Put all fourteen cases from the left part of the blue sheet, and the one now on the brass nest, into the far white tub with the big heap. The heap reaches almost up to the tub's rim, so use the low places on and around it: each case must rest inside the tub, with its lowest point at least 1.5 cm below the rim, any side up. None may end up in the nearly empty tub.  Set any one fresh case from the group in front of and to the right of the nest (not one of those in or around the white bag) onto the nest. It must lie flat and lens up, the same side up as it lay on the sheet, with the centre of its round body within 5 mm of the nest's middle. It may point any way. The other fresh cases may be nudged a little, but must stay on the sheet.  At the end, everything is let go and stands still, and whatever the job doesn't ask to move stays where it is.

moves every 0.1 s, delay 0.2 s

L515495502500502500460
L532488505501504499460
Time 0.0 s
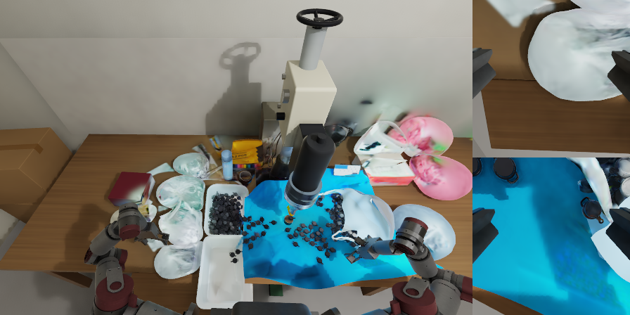C549 R633768340498595530579483559082e679725301 L401768345500600501600500500077e364719322

L551483510504510497465e524481530
L563481512505515497484e530475533
L567483512506519497500
L571487512507521496500
L571493511507523495500e538488521
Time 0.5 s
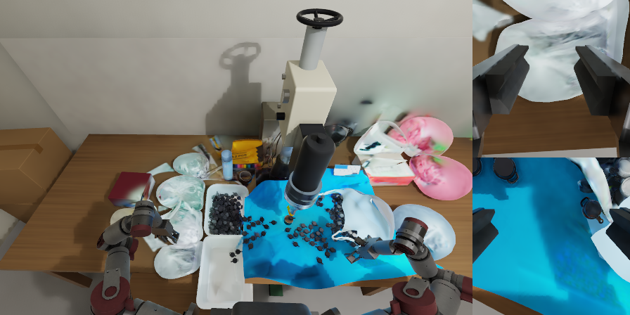C549 R633768340498595530579483559082e679725301 L429761349504600506597497478037e377714333

L571497511507524495500e535489516
L570499511507524495500
L571499510507525495500
L571499509507524495500
L571500509507524495500
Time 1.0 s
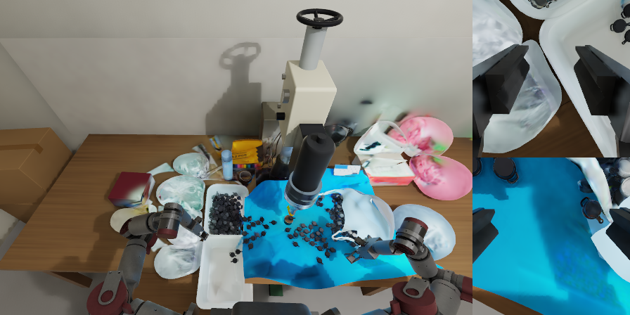C549 R633768340498595530579483559082e679725301 L462761354517598513580494440037e396710341

L570499509506523496500
L570499508506521496500
L571499508506519496500
L571500508505518496500
L560506506504513497500
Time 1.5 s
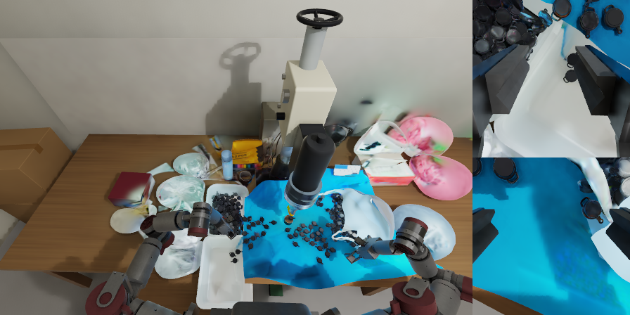C549 R633768340498595530579483559082e679725301 L498762359529595514549498413037e416709342

L548511504502508498500
L528514501501505498500
L512515498
L504510498
L502501499
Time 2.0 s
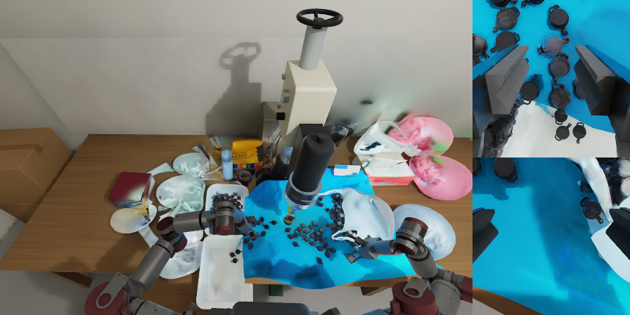C549 R633768340498595530579483559082e679725301 L518769361535593513536499407037e429708340

L502498499
L502498499
L502498499
L502498499
L502499499
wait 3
L501508497500500501510
L503517494500500501510
L503518495500500500507
L501515497
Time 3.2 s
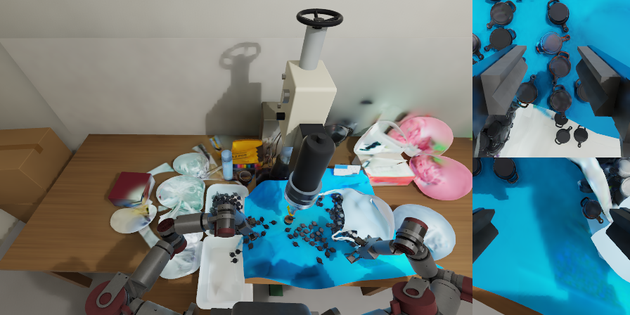C549 R633768340498595530579483559082e679725301 L519772360534593513536500407045e429710339

L500509499
L500503499
hold
hold
L500504500
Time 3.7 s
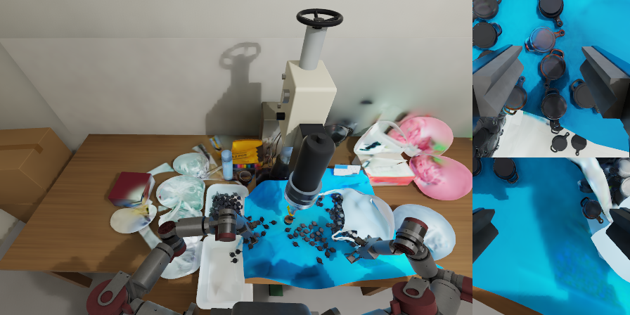C549 R633768340498595530579483559082e679725301 L520776359535593513535500406046e429713338

L499508500
L499510500
L499509500
L500507499
L500505500
L500503500
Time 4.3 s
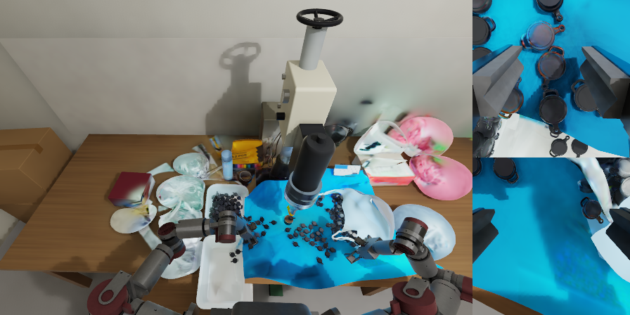C549 R633768340498595530579483559082e679725301 L520780359535593513536500407046e429715337

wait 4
L499501500
L500501500
L500502500
L500502500
L500502500
hold
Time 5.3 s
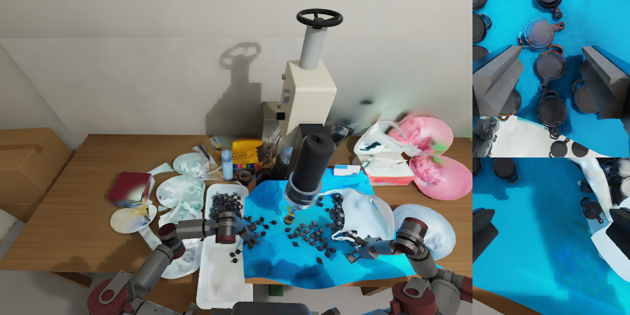C549 R633768340498595530579483559082e679725301 L520781359535593513535500406046e429716337

L500502500
hold
L500502500
L500502500
L499502500
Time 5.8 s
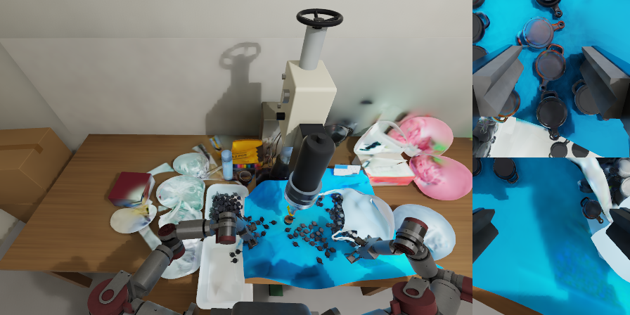C549 R633768340498595530579483559082e679725301 L520782359535593513535500406046e429716337

hold
L500502500
L500502500
L500502500
L500500500
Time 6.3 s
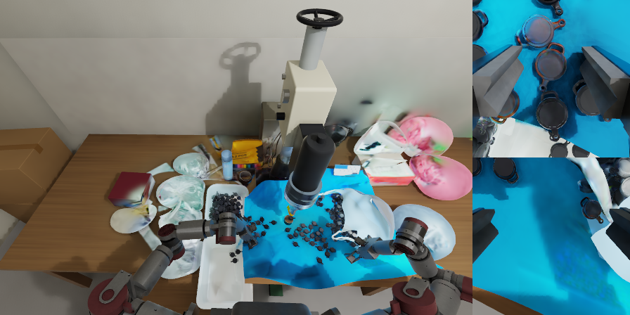C549 R633768340498595530579483559082e679725301 L520783359535593513535500406046e428717337

hold
hold
hold
L500499500500500500464
L500497500500500500464
L499497501500500500475
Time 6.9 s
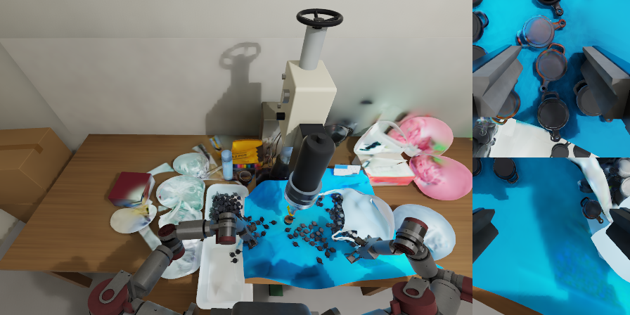C549 R633768340498595530579483559082e679725301 L520782358535593513535500406036e428717337

L498497502500500500488
L499498500500500500488
L500500500500500500488
hold
hold
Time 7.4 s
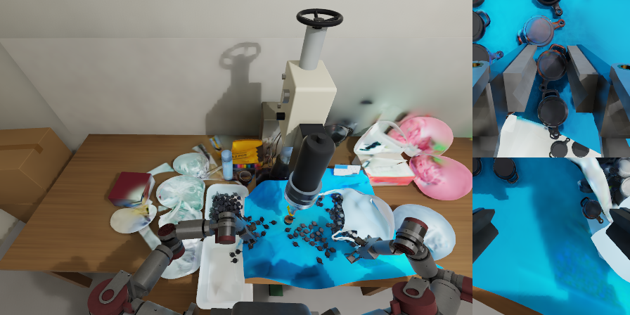C549 R633768340498595530579483559082e679725301 L519782359535593513535500406024e427716338

L498490501
L496481503
L480481517501497500490
L464484530501494500490
L453491539500492500490
L449497542500491500490
L449508541500490500490
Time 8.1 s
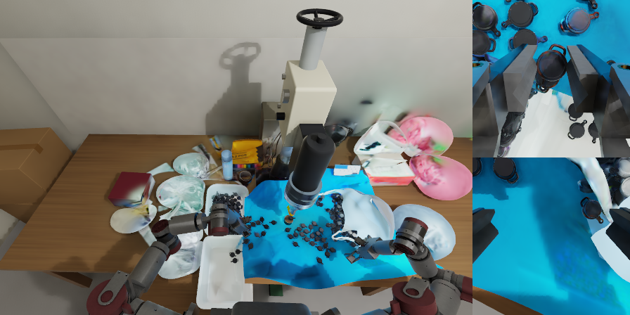C549 R633768340498595530579483559082e679725301 L507774370534593516541500409024e419714340

L450516539500490500490
L465527526500493500490
L480535515499495500490
L491530505
L497521500
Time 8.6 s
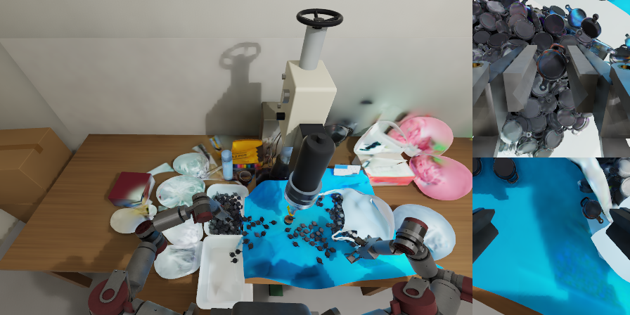C549 R633768340498595530579483559082e679725301 L487783386532593520553500415024e405717340

L499514500
L500509500
L500505500500500500514
L500502500500500500514
L500501500500500500510
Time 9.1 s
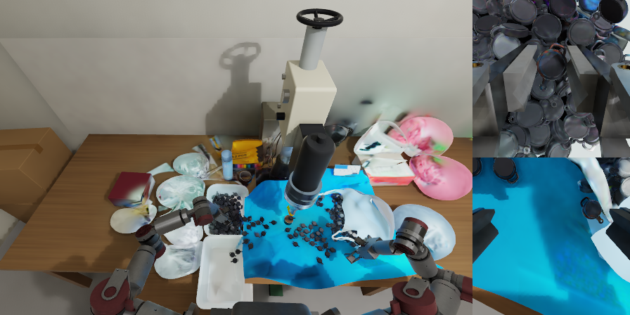C549 R633768340498595530579483559082e679725301 L486790386531593520554499416030e404721338

hold
hold
hold
L500484500501499500505
L500468500500498500505
L511455492500495500500
